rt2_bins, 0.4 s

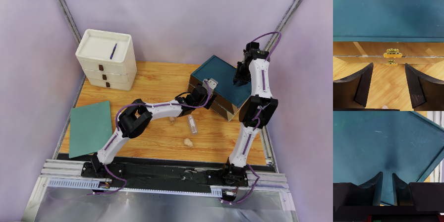R 471 -366 188, 38 -9 -92, -27 -96 -1, 21. L 406 -209 135, 72 -60 -34, -64 -76 0, 63. Camera -182 6 949, 51 1 -86, 5 -100 3

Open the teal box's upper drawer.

0 128 128 122 128 128 128 196 133 119 126 127 128 128 68
